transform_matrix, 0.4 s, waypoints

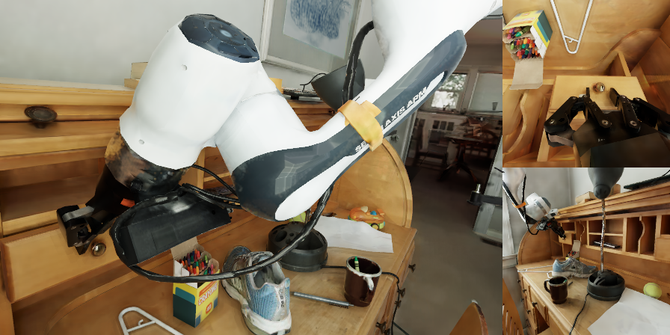R 738 253 210, 62 -2 -79, 6 100 2, 42. Camera 358 469 436, 51 -82 -25, -83 -55 9
matrix: -0.785 0.058 0.617 0.738 0.057 0.998 -0.022 0.253 -0.617 0.017 -0.787 0.210; gripper: 0.042

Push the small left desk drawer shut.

matrix: -0.788 0.055 0.613 0.758 0.038 0.998 -0.040 0.253 -0.615 -0.008 -0.789 0.207
